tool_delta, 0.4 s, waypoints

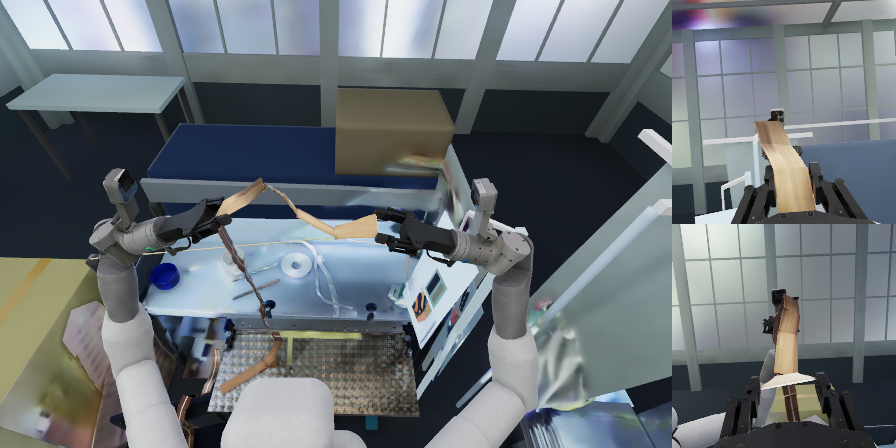R 88 419 397, -96 -28 2, 2 -1 100, 50. L -179 389 397, 91 -40 -5, -5 0 -100, 29. Camera 1140, 1 72 69, 100 -2 0

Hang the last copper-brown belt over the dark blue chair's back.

R500500500500500500465 L501500499500500500471
